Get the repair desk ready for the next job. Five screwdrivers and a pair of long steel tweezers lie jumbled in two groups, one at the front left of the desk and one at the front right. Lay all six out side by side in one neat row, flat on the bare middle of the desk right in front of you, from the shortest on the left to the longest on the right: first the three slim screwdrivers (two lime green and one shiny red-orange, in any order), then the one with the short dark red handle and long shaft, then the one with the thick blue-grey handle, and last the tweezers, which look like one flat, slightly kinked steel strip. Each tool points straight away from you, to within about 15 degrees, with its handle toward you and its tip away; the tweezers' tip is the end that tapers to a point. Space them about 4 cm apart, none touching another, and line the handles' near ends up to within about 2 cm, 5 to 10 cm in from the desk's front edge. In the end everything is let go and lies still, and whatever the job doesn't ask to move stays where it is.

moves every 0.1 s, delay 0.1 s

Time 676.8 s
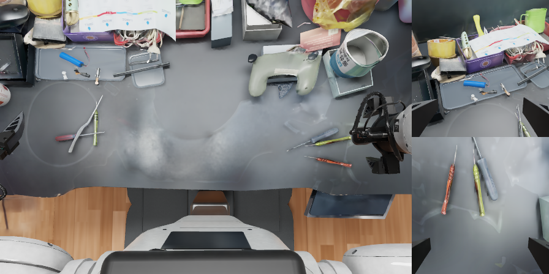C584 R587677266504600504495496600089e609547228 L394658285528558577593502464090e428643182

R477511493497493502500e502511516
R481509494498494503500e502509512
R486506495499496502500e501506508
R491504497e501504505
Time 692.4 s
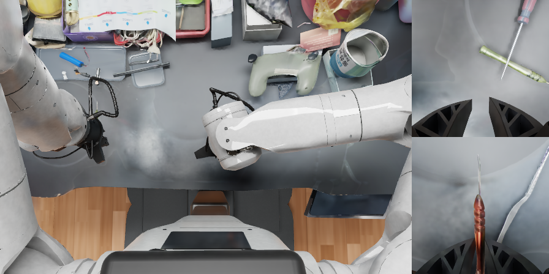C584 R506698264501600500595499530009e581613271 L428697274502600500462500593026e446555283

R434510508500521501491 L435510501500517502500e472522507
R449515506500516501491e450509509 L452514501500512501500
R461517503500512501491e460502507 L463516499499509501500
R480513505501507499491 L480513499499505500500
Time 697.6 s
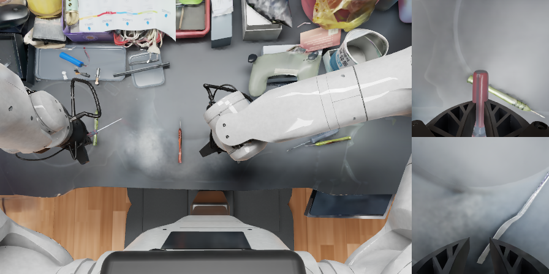C584 R514697268499600500582501557019e583595276 L425698273499600500451499587013e427552279

R574500498499470499500e561486452 L575499488500473498490
R573501497499470499500 L574500485499473499490
R573500499500470499500 L574501484498473499490
R576500498500469499500e530458457 L575501484499473498490
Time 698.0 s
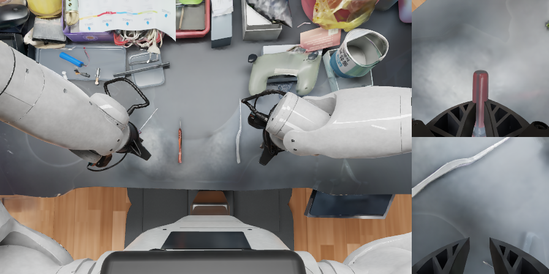C584 R541697268499600501550500587019e604587260 L454697270499600501420498559013e429557282

R585500497499465498500e522449460 L574502485499473498490
R590504495499462497500e515452464 L571507484498474499490
R593508493498461496500e510458470 L570512485499475499490
R582513491498468496500e504472482 L558518485499480499490e547532507
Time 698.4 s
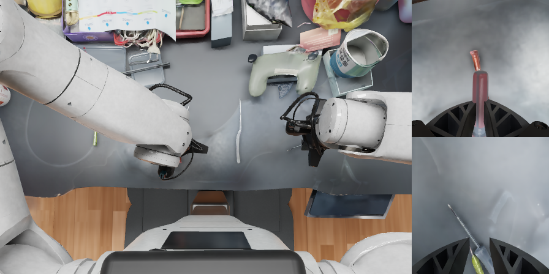C584 R563698270497600502512498599019e611575249 L483699267500600502403499522013e438569287

R566516492498477496500e500485493 L546521485498485499490e547524502
R536512495498489497500 L525515493499492501490
R514506500499496499500 L513509495499496500490
R505503500 L504504497e512498499
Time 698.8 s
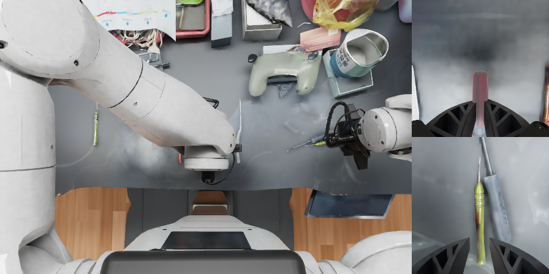C584 R584703268499600500485500599019e612568245 L498705263500600500400500503013e452579288

R503501500 L501502497e511495499
L497500501
L497500501
hold
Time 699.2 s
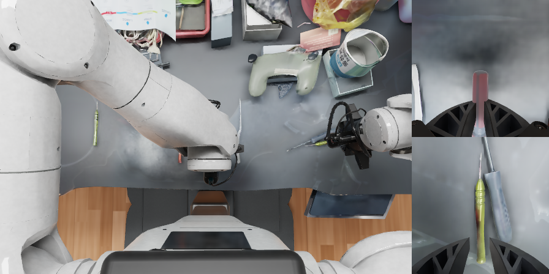C584 R584703268499600500484500599019e612568245 L499705263501600500400501502013e454578288

hold
hold
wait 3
R500507500 L500507499
R499514499 L500514499
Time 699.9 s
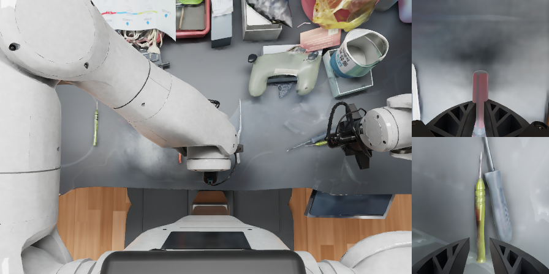C584 R585704268500600500484500599019e612569246 L499706263501600500400501502013e455578288

R498516500 L500517499e520503497
R499515501 L500516499e524500496
R500512502 L500510502
R500509501 L500505502
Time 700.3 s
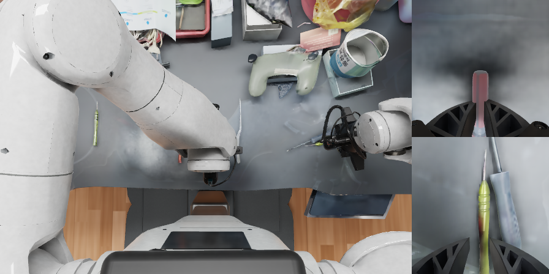C584 R584710267500600499484501599019e611574248 L499711262501600500400501502013e461579287

R500506501 L500503500e512495497
R499504501 Le514493496
R499502502 L500500503
R499501502 L500500503
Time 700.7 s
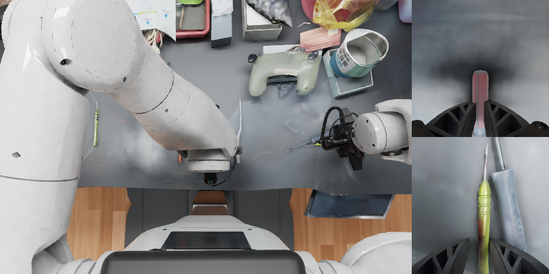C584 R585712267500600499484501599019e611576249 L499713262501600500400501502013e464578286

hold
hold
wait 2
R499500501501500500480 L500500500500500500514
R499500501501500500480 L500500500500500500513
